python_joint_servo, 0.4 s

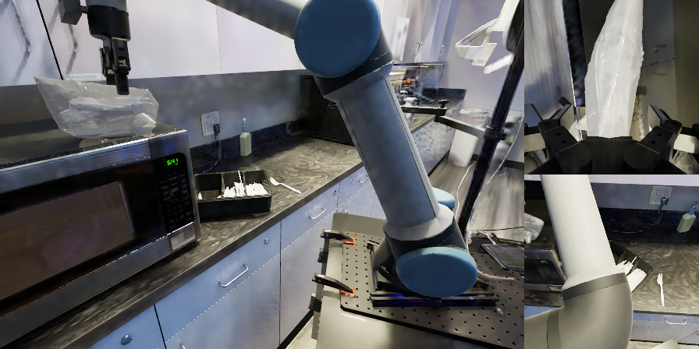R joints -184 -61 38 -66 -81 -62, 672 124 437, -1 15 -99, 85 -52 -9, 85. Camera 192 589 493, 28 -87 -41, -95 -30 -2
arm.servo_j([-3.213, -1.072, 0.671, -1.156, -1.417, -1.084])
arm.gripper.move(0.085)

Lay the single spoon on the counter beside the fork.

arm.servo_j([-3.226, -1.054, 0.592, -1.089, -1.418, -1.096])
